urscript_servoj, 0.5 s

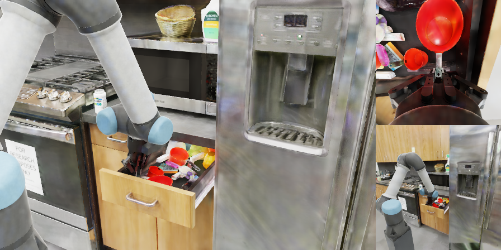R joints -183 -54 118 -154 -80 89, 528 150 -85, 1 17 -99, -100 3 0, 14. Camera -221 -554 496, 78 51 -37, 55 -84 0
servoj([-3.1931, -0.9483, 2.0657, -2.6859, -1.3996, 1.5490])
rq_move(212)

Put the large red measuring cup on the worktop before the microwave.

servoj([-3.1472, -1.1213, 1.9584, -2.4024, -1.4020, 1.5152])
rq_move(255)
